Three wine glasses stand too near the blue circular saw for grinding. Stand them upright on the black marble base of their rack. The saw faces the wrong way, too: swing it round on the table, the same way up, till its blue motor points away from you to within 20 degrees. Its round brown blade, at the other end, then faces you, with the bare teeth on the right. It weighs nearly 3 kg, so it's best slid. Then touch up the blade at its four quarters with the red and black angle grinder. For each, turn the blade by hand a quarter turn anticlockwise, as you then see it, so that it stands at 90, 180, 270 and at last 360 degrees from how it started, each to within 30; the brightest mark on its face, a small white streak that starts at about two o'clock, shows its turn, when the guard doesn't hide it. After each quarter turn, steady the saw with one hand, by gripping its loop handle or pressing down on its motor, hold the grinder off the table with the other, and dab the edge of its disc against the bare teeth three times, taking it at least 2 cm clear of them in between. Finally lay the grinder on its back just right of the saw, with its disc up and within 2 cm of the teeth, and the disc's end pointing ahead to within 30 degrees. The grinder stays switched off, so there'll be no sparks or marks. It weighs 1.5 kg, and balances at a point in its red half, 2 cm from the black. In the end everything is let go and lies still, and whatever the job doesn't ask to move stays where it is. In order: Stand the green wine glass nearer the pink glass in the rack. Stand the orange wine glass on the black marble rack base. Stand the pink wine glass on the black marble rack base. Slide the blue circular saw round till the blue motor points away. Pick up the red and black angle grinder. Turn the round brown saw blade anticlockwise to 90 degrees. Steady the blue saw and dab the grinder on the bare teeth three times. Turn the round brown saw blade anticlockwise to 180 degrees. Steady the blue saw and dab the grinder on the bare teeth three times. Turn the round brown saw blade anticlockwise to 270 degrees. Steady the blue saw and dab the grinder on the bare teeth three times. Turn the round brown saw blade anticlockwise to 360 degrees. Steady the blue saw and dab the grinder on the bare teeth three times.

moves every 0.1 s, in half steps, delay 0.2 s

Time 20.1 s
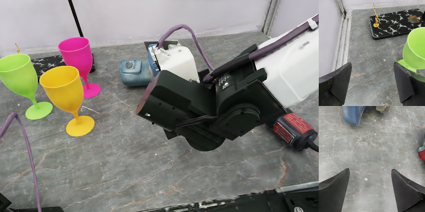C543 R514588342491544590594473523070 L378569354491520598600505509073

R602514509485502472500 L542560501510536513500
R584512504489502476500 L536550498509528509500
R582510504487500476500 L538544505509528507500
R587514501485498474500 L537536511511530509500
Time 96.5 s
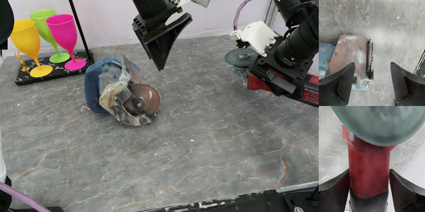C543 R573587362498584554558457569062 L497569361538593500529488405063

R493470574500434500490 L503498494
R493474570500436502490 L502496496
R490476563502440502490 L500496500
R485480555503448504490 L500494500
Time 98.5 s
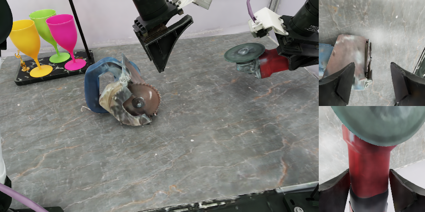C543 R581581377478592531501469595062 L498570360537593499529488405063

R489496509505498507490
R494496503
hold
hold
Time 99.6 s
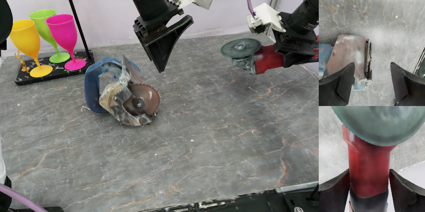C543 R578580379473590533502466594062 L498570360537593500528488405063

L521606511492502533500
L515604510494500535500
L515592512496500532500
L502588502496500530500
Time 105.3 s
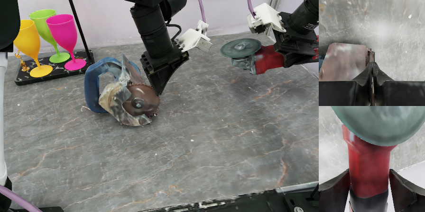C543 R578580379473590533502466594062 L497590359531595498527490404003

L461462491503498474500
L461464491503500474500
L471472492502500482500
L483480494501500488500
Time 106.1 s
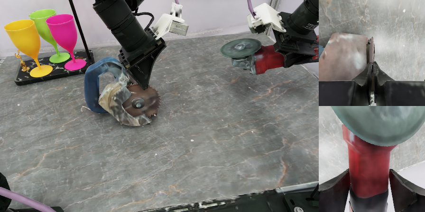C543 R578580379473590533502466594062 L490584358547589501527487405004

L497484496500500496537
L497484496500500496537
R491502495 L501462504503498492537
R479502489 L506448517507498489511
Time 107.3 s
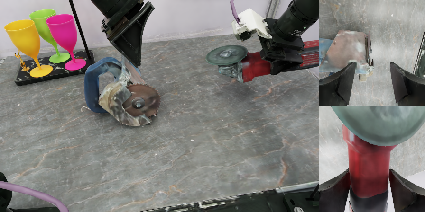C543 R567580372470591530499468595062 L486565359557582500527482405061

R458494483507508491490 L436494563535518478510
R462494485507510491490 L434506558537522476508
R481496494507512491490 L455508551532518482500
R473496491507512489490 L475530551532518486500
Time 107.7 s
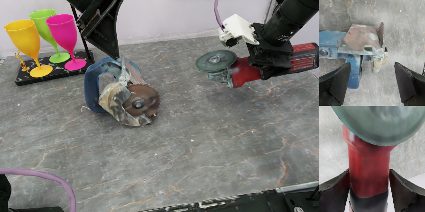C543 R558580367472591530497468595062 L473563365565576505524485404076

R466498486510512487490 L492548549530518486500
R473498491510512485490 L500546546528514489500
R473498491509510489490 L506546549525510491500
R484496500509512489490 L512542552525506495500
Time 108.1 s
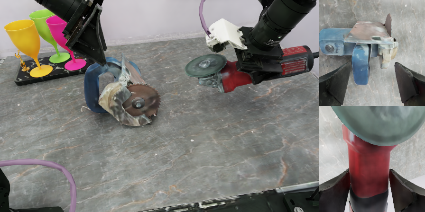C543 R551580362474592530496468595062 L467568367571571505518489402077

R491496505512514487490 L517546544521504495500
R495496507512514485490 L515544542519504496500
R495496509512512487490 L515538542516502498500
R504496515512512487490 L513524542516502498500
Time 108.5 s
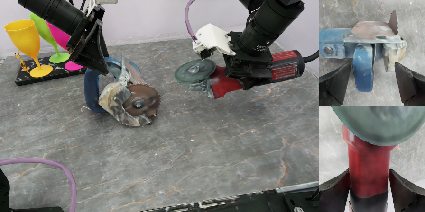C543 R545581358474592529495469595062 L467574369573568506516492402077

R507496521512512487490 L512524536514502498487
R509498525512510485490 L509526527512502499487
R505500525512510485490 L507528521510502499491
R501500526510508485490 L506526519512502499500
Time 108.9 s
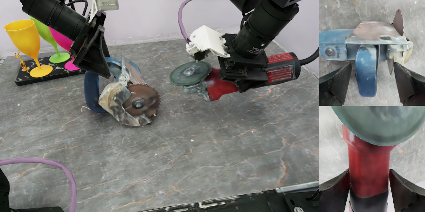C543 R542581357474592529495469595062 L468577370573568508515495401069

R499502526510506485490 L508520519512502499500
R504502529510508485490 L507512523514502500486
R508502531510508485490 L509504527514502500486
R510502533510508485490 L507502525512502499490
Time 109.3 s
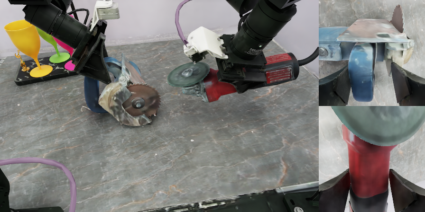C543 R541581356474592529495469595062 L468581368573568507515494401063

R510502533510508485490 L508502517508502499500
R510502533510508485490 L506504515508502499500
R510498531510508487490 L506504515508502499500
R509490527511508489490 L506504513508502499460
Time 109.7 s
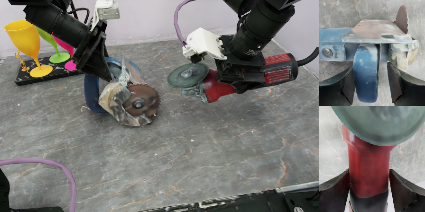C543 R541582356475593528494469595062 L468581370573567509516497401052

R507480523511506493490 L506502513506502501460
R506478517511504495490 L505502505502502500461
R507486511506504497490 L506502499498502500464
R508498501 L506502499498502500464
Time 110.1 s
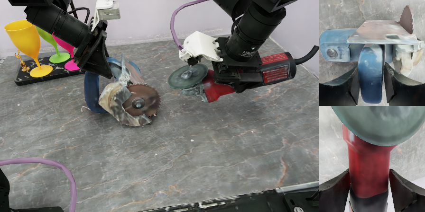C543 R541582359479593531495467594062 L468581372573567512516500401037

R507504495 L506502499498502500464
R505506493 L506504501
R505506493 L506506501
R505506493 L506506499
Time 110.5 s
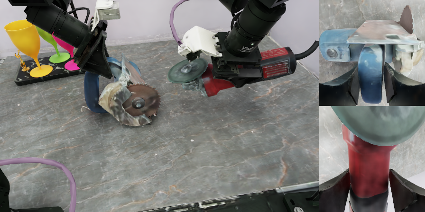C543 R541580361480592535496464593062 L468581372573567512516500401037

R505506493 L506504501
R505506493 L506504501
R505506495 L506506501
R505504495 L506506499
R502504496 L506504501
R502504496 L506504501
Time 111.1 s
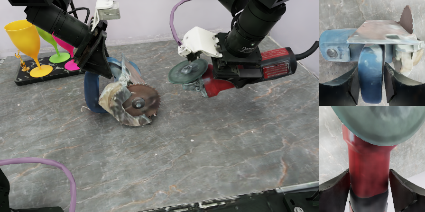C543 R542581360481592534496465593062 L468581372573567512516500401037

R502504498 L506506501
R502504498 L506506499
R496506498498498500490 L506504501
R490508499498496500490 L506504501
R486510498496494498490 L506506501
R480512500496494498490 L506504501
R478514501494492497490 L506504501
R475512503496492498490 L506504501
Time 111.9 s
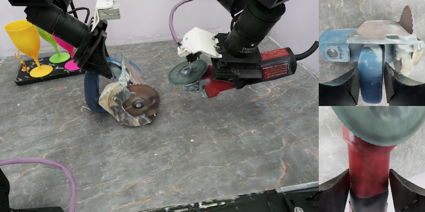C543 R541581360481592534496465594062 L468581372573567512516500401037

R475506507496494498490 L506504501
R473500509498494500490 L506504501
R476494511 L506504501
R476492511500496502490 L506506501
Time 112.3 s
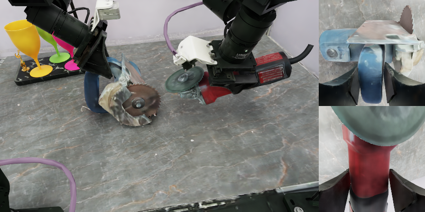C543 R539584359483594529492469595062 L468581372573567512516500401037

R476492513502494502490 L506504501
R476492511 L506504501
R474496511500494500490 L506504501
R472496511500494500490 L506504501
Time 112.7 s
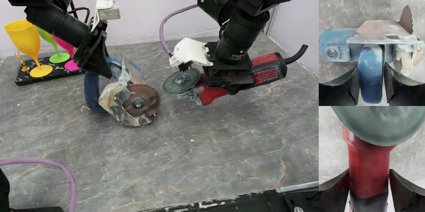C543 R538585359483594528490470595062 L468581372573567512516500401037

R474494513 L506504501
R474494511500494500490 L506504501
R500500500500500500490 L506504501
R500500500 L506504501
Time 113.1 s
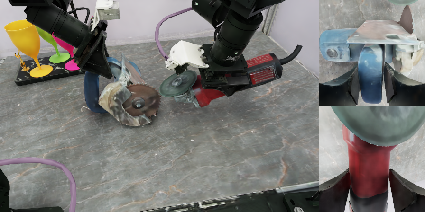C543 R536586359484595527488471595062 L468581372573567512516500401037

L506504501
L506504501
R512492498502502502490 L506504501
R523486497503504504490 L506504501
R531482496503506504490 L506504501
R531480494503506504490 L506504501
R533480492503506504490 L506504501
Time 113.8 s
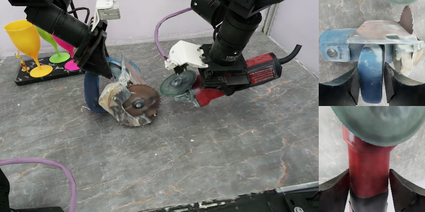C543 R536586360484595528489470595062 L468581372573567512516500401037

R531484490501504504490 L506504501
R532490486500504502490 L506504501
R532490486500504502490 L506504501
R530490486 L506504501
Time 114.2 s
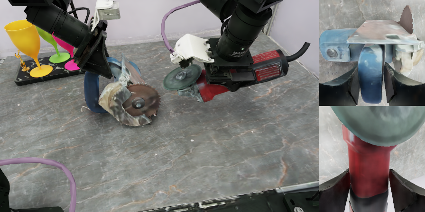C543 R539583360483594531492467594062 L468581372573567512516500401037

R528490487500502502490 L506504501
R524492487 L506504501
R518496488 L506504501
R513500490 L504504500
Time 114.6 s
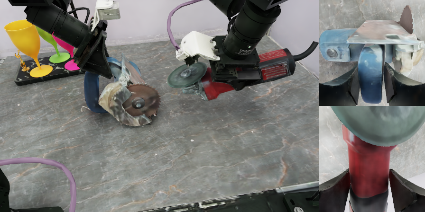C543 R541582360483593532494467594062 L468581372573567512516500401037

R511502489 L504504500
R511502489 L506504501
R511500491 L506504501
R509500491 L506504501
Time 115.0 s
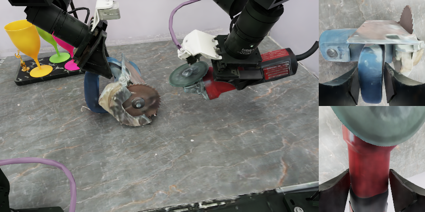C543 R542582360483593532495466594062 L468581372573567512516500401037

R505498495 L506504501
L504504500
L506504501
L506504501
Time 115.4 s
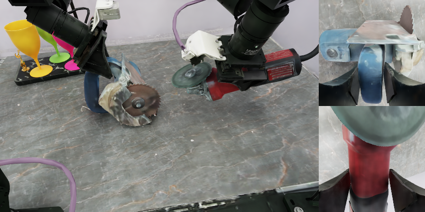C543 R544581359483593532495467594062 L468581372573567512516500401037

L506504501
L506504501
L506504501
R494502503 L506504501
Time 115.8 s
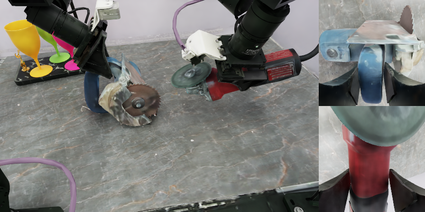C543 R543581358482593532494467594062 L468581372573567512516500401037

R487504504 L506504501
R483504506500498500490 L506504501
R477506507 L504504500
R475506509498498500490 L504504500
R469508510 L506504501
R464508514498496500490 L506504501
R462506515 L506504501
R459498519 L506504501
R457494523503498504490 L506504501
R455490525503498504490 L504504500
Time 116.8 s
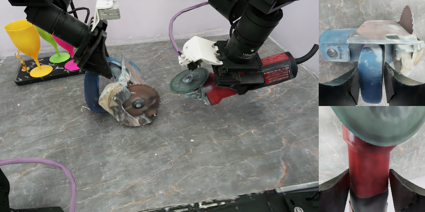C543 R542584357484594528492470595062 L468581372573567512516500401037

R459486525505498505490 L504504500
R457488525505498505490 L506504501
R457490523503498504490 L506504501
R461492521 L504504500
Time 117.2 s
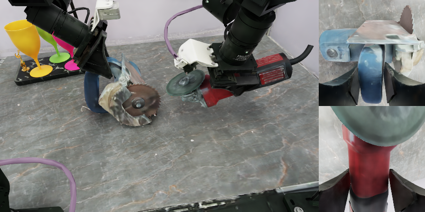C543 R540585358484595527490471595062 L468581372573567512516500401037

R459494521 L504504500
R459494519502498502490 L506504501
R461492519 L506504501
R459492519 L506504501
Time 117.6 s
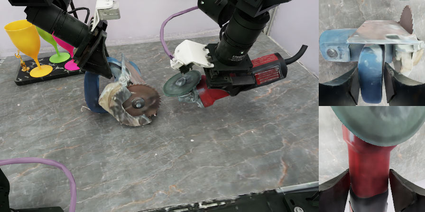C543 R538586358483595527489471595062 L468581372573567512516500401037

R459494519502498502490 L504504500
R464494518 L506504501
R460496517 L506504501
R500500500500500500490 L506504501
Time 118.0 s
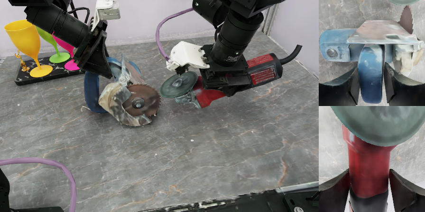C543 R536586359484595526487472595062 L468581372573567512516500401037

R500500500 L506504501
L506504501
R494500497 L504504500
R508492497502502502490 L506504501
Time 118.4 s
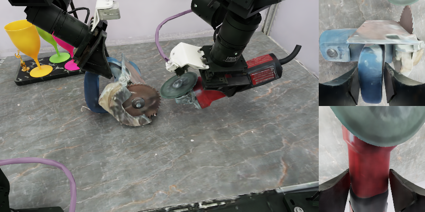C543 R536587359485596525487473595062 L468581372573567512516500401037

R519486496503504504490 L506504501
R527482495503506504490 L506504501
R529478496504506502490 L504504500
R527480497504506502490 L504504500
R523486495 L506504501
R523490493502504500490 L506504501
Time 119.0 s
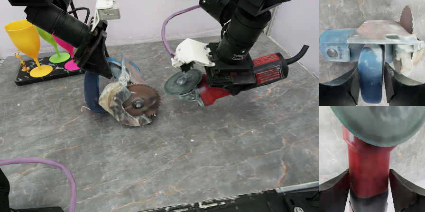C543 R539585359483595527490471595062 L468581372573567512516500401037

R523492491 L506504501
R523490493500504500490 L504504500
R521488495 L506504501
R515492496 L506504501
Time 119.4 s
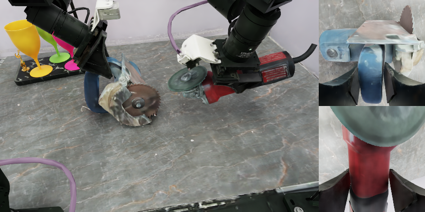C543 R542584359482594529492469595062 L468581372573567512516500401037

R508494497 L506504501
R504498497 L506504501
R502500496 L504504500
R502498496 L506504501
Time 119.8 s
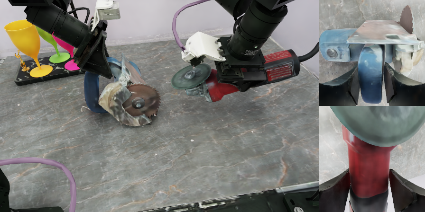C543 R544582358483594530493469595062 L468581372573567512516500401037

R502498496 L506504501
R502498496 L506504501
L506504501
L504504500
L504504500
L506504501
L506504501
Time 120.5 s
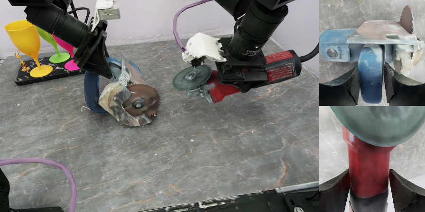C543 R544582358483594529493470595062 L468581372573567512516500401037

L506504501
R494500503 L506504501
R487500504502500500490 L506504501
R481500506 L506504501
R477500509504498500490 L506504501
R474500511 L504504500
R470500514 L506504501
R468500518 L506504501
R465500522504500502490 L506504501
